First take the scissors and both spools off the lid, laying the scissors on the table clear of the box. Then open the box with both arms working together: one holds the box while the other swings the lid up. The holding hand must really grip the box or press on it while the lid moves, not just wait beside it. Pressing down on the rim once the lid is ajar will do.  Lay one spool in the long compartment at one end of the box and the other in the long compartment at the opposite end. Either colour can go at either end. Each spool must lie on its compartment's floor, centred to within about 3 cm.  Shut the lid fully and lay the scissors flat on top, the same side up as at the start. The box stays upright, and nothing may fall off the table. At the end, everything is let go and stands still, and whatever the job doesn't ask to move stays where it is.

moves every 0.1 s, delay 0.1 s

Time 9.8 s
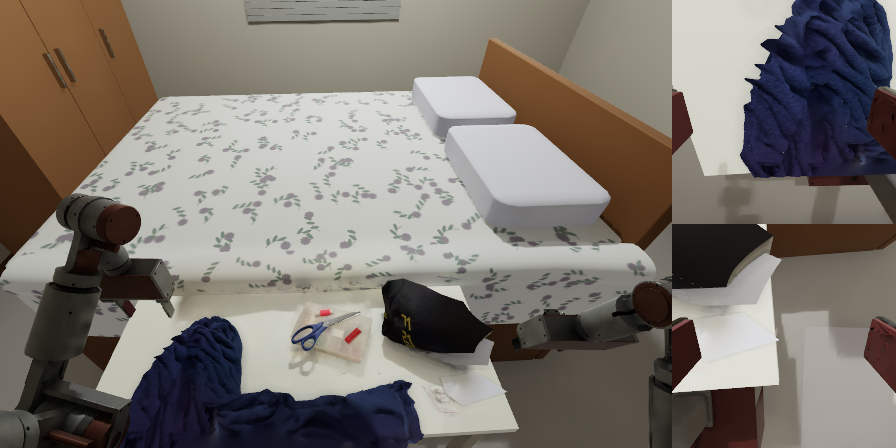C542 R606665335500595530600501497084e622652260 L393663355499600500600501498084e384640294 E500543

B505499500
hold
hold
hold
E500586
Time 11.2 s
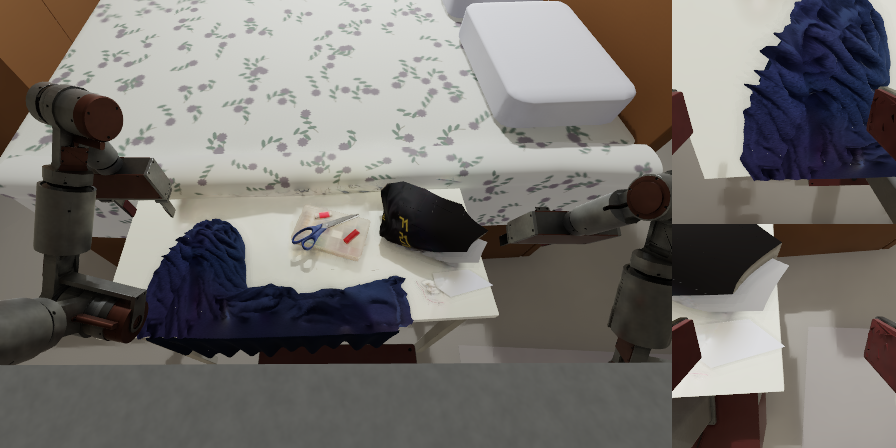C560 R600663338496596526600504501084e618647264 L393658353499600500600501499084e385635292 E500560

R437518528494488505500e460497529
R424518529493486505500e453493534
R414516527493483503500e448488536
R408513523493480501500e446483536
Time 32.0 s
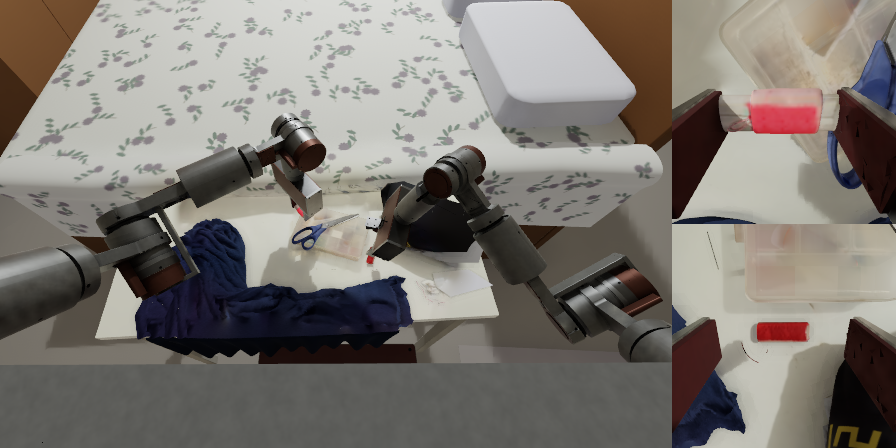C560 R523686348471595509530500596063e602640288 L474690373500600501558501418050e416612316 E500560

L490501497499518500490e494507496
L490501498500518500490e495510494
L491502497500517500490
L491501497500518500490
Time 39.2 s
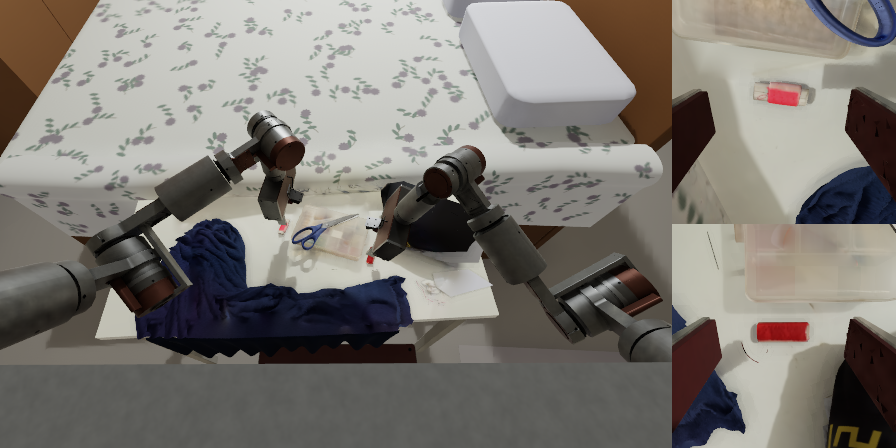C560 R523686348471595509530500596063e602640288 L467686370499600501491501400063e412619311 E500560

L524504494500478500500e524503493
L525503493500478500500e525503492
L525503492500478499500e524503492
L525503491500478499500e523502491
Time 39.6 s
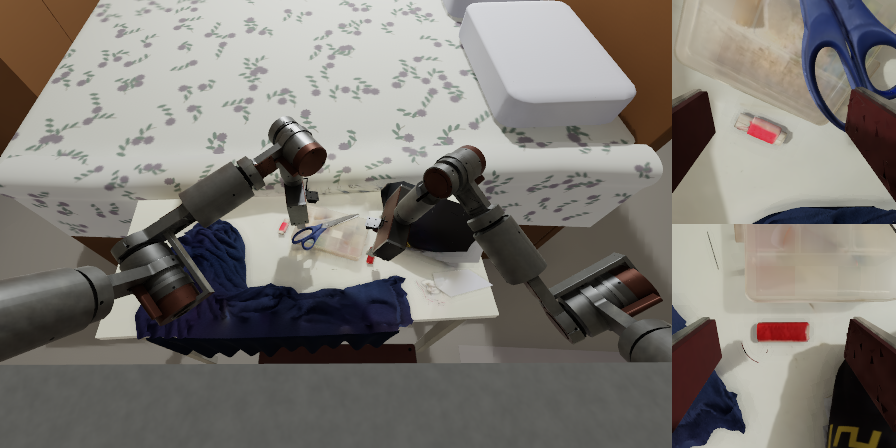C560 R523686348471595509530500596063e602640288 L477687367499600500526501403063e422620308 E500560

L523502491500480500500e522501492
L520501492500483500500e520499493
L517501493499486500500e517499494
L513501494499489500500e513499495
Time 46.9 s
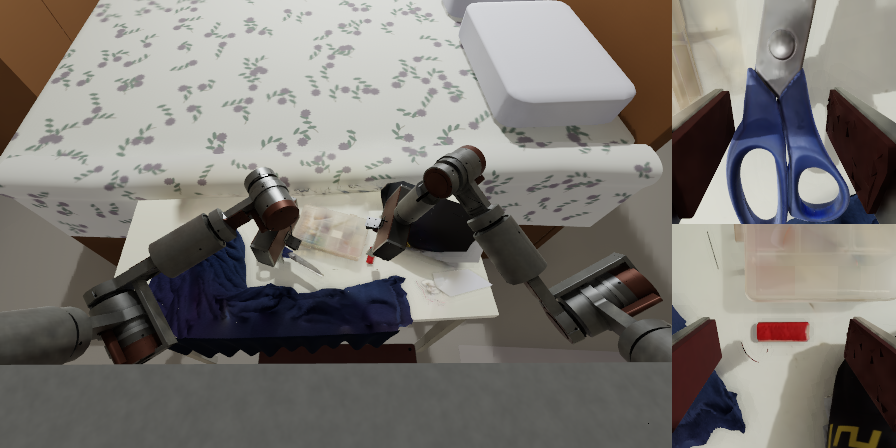C560 R523686348471595509530500596063e602640288 L464698345500600500464500407043e403636294 E500560

L500505500
L500505500e505504494
L500505500e505505493
L500505499
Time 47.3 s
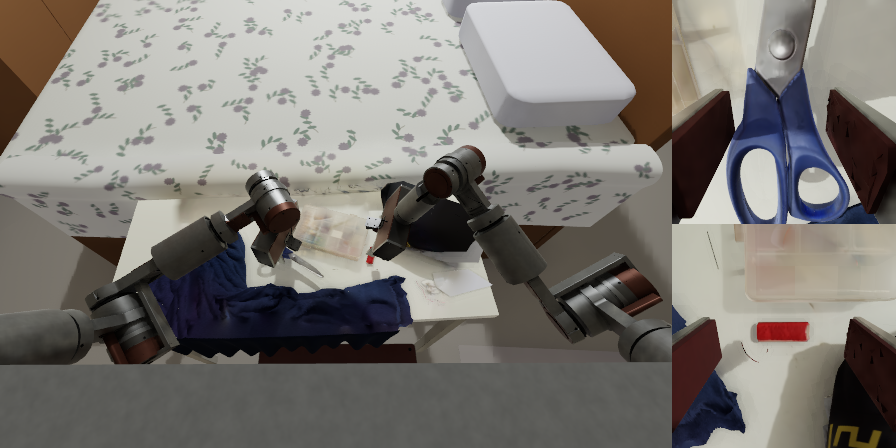C560 R523686348471595509530500596063e602640288 L464700345499600500463500407043e404637293 E500560

L500504500
L500503500500501500490
L500503500
L500503500
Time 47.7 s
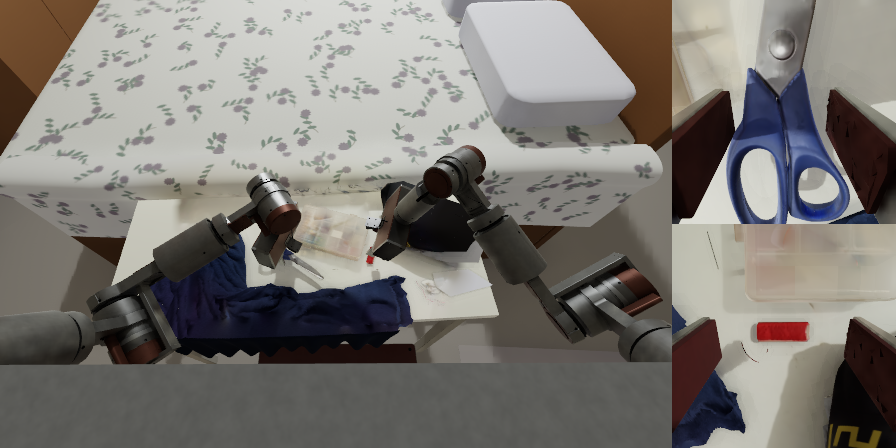C560 R523686348471595509530500596063e602640288 L464702345499600500463500407043e405637292 E500560

L500502500
L500502500
L500502500
L500503500e503503495
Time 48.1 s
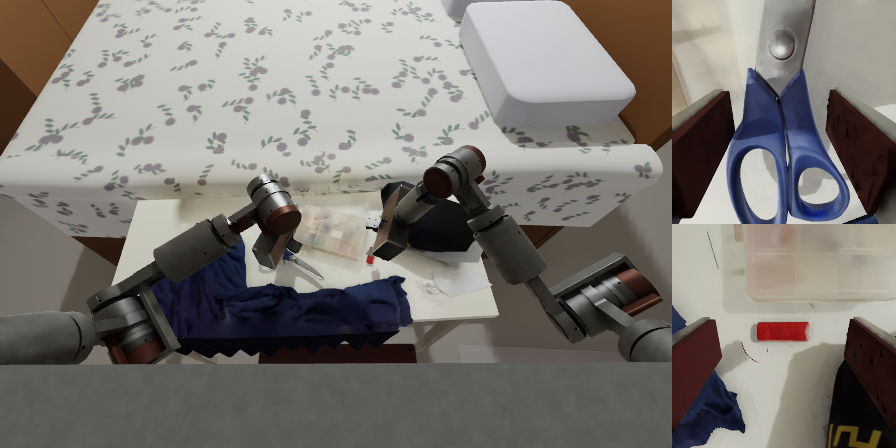C560 R523686348471595509530500596063e602640288 L464703345500600500463500407043e405638292 E500560

L500503500e504503495
L500502499
L500502499500501500490
L500502500
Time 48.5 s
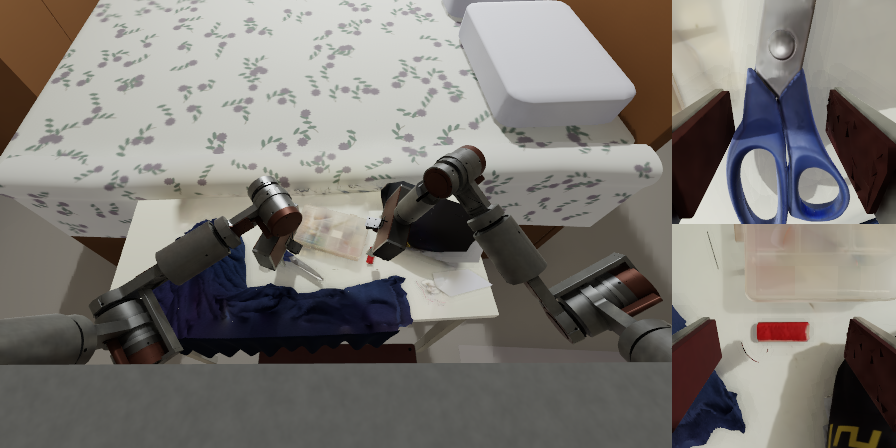C560 R523686348471595509530500596063e602640288 L464704345500600500462500407043e405638291 E500560

L500503500
L500503500
hold
hold
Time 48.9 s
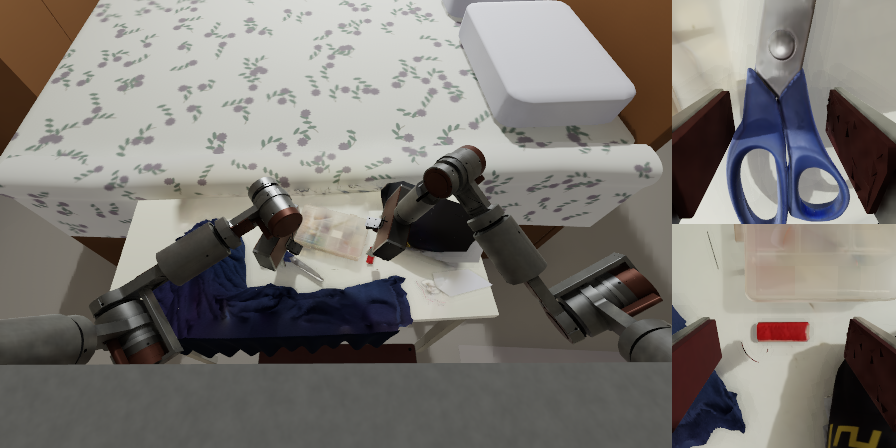C560 R523686348471595509530500596063e602640288 L464705345500600500462500407043e405638291 E500560

hold
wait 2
R500500500500499500483 L500500500500500500514
R500500499500500500483 L500500500500500500513
R500500500500500500494 L500500500500500500508
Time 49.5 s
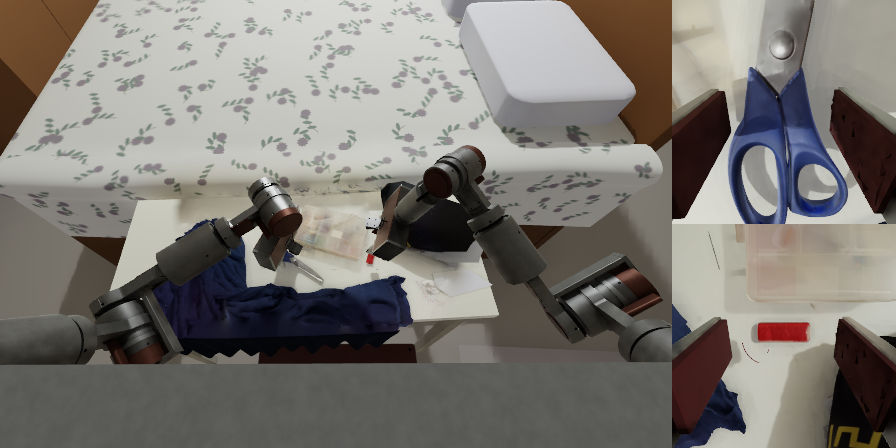C560 R523686347470595509529500596048e602640288 L464705345500600500462500407057e405638291 E500560

hold
hold
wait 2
R497500499502501498500 L500494500
R494500499505501496500 L500488500
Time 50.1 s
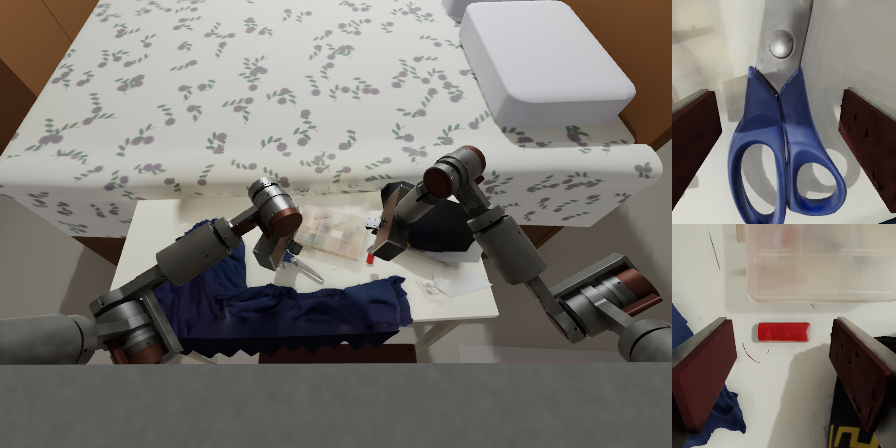C560 R524686348472595510530499595047e601640287 L464704345499600500462500408056e405638291 E500560

R493501499507501495500 L500487500
R493501499507501495500 L500487500
R493500499506501495500 L500486500
R493500499506501495500 L500486501
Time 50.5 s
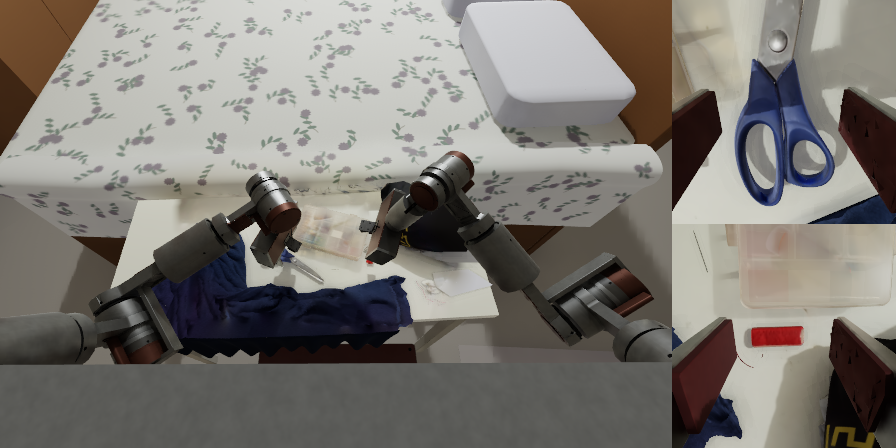C560 R521686347479596520531487594047e598641287 L464698345499600500461500408056e405638291 E500560

R492501499506500495500 L500491501502493497500
R492500499506501495500 L500495501503486493500
R493500499507501495500 L500498500503484491500
R493500499507501495500 L500498500504484491500
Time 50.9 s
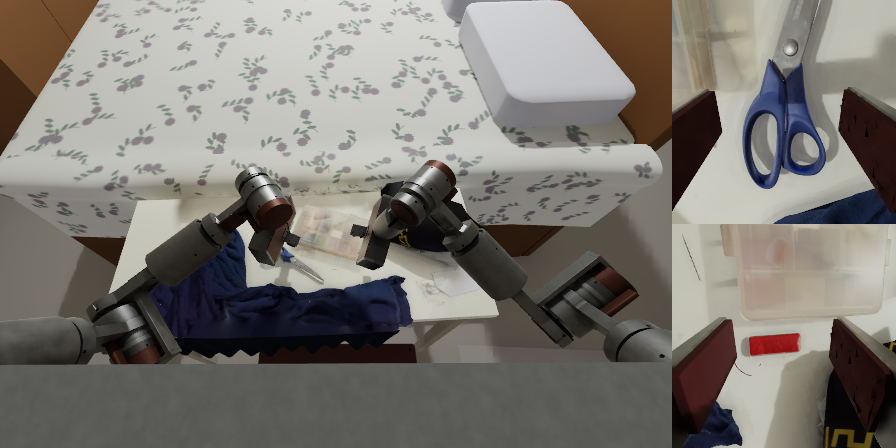C560 R518687347487595530531475592047e594641286 L464695346508600505478506403056e404641287 E500560

R492500499506501495500 L500498500504484492500
R492500498506501495500 L500498500504484492500
R493500499506501495500 L500498500504484492500e491510480
R492501499506501495500 L500498500503484492500e491509480
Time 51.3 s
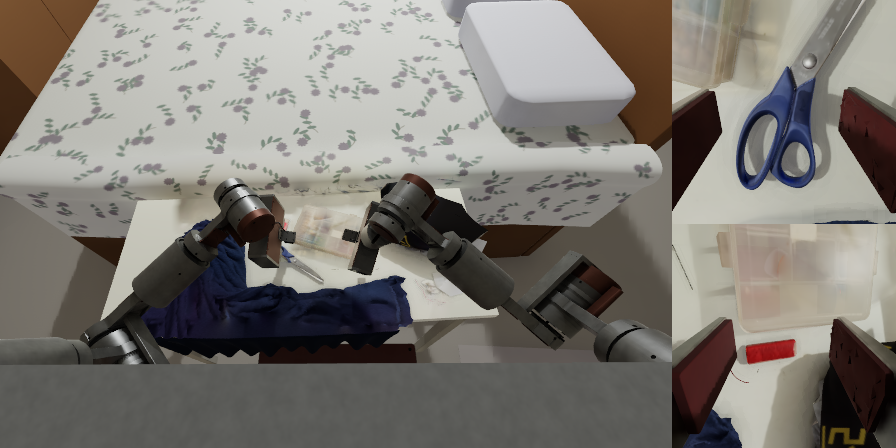C560 R514687346495592539531464588047e590641285 L465693346518597515505514401056e401646277 E500560

R492500499506501495500 L499498500503484492500
R493500499506501495500 L500498500504484492500
R493500499507501495500 L500498500504484492500
R492500499507500495500 L500498500503484491500
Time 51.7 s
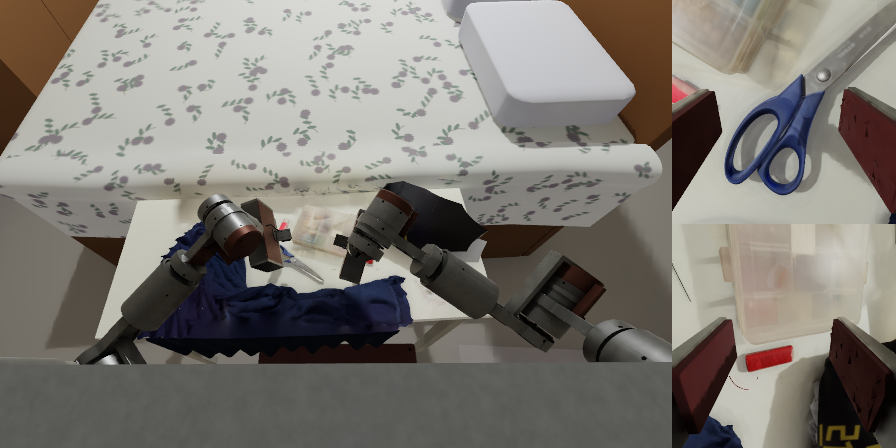C560 R511687346502588548529454584047e584641284 L464692347525593526531518406056e400650266 E500560

R492500499506500495500 L500497500504484491500
R493501499506501495500e482503487 L500497500504484492500
R493502499506501495500e481505483 L500498500503484492500e501505476
R492503497506501495500 L500499500503484492500e499505476
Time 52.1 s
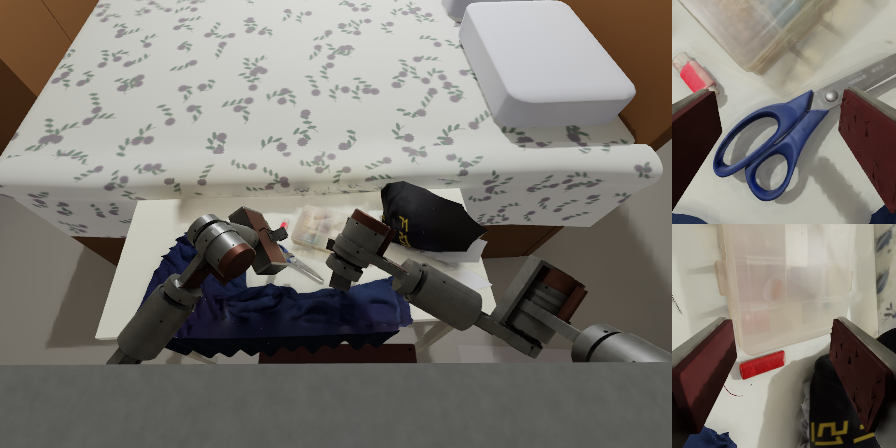C560 R508687346510582556527444578047e578642281 L465691348529588538556517419056e403653254 E500560

R493502498505501496500 L500499501504485492500
R493503498503501497500 L500499501504486493500
R496502499e490504486 L500500500502491495500
R496502500502500499500e491505483 L500500500502492495500e497501490
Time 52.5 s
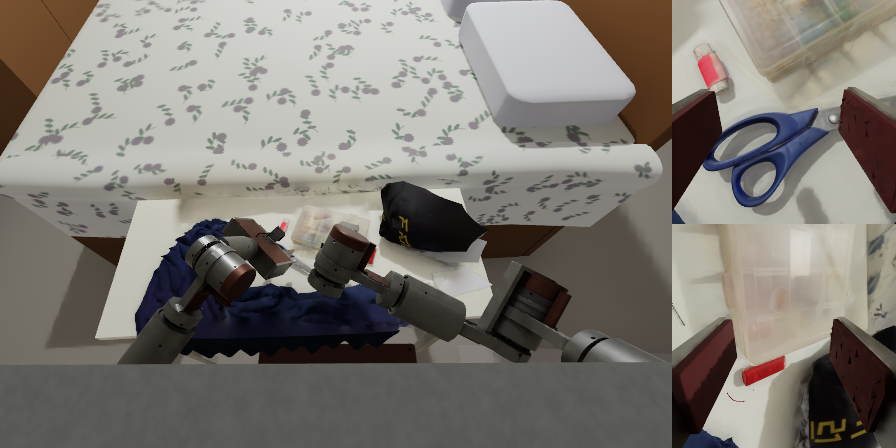C560 R506688345514578560524438575047e573642278 L465691348529583548572514432056e405655244 E500560

R496503499503501499500 L500499501502489495500e496501489
R496503498502500498500 L500500500502490495500
R498502499 L500500500502495497500
R498501500501500499500e494503488 L501501501501495498500
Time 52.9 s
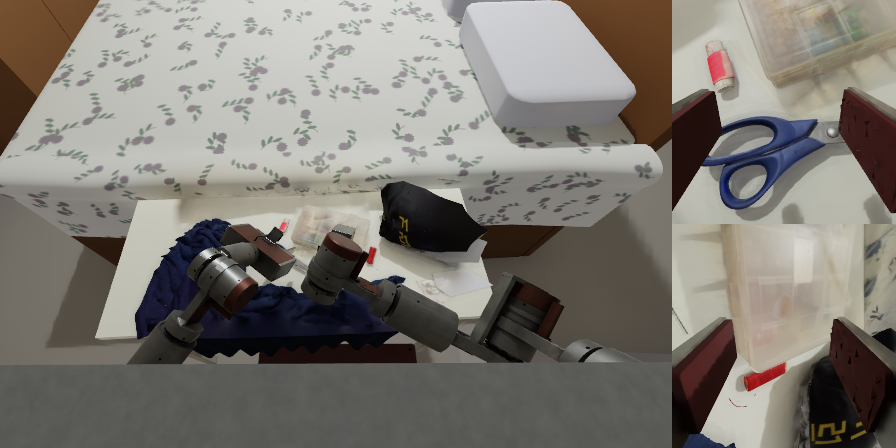C560 R505689345516577562523436573047e570643274 L465691348528579554581511442056e405655239 E500560

R498502500502500499500e492503485 L501501503501493496500e497500496
R498503498502501499500 L501501502502493496500e493500497
R498502499 L499502502502493497500
R497501500 L500502501501495498500
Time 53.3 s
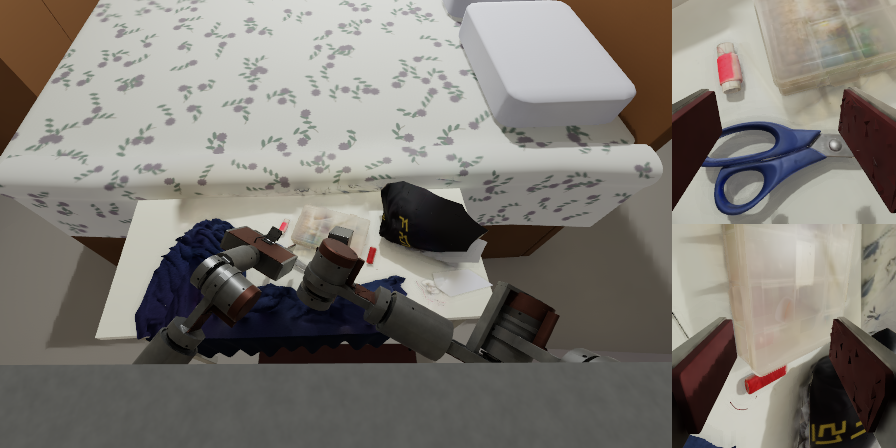C560 R504690345517575564523433571047e567644270 L465690350526576559587508452056e405655237 E500560

R498501500501500499500 L501501501501496498500e496500500
R499501500e494502489 L501501501501496498500e492500502
R499501500501500499500e494502488 L500502502501497499500
R498502498 L500501502501496498500
